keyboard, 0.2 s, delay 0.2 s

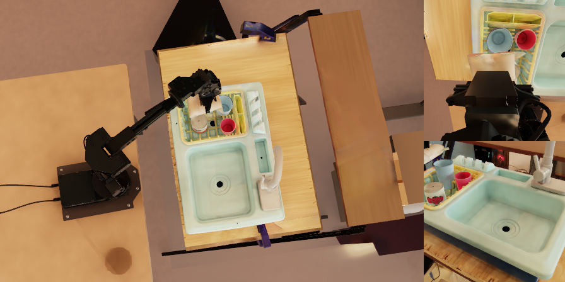R -26 1209 356, 1 100 1, 19 1 -98, 9. Camera 1381, -1 98 20, 100 1 0

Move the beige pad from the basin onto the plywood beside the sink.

> a4 f23 w43 e2 x7
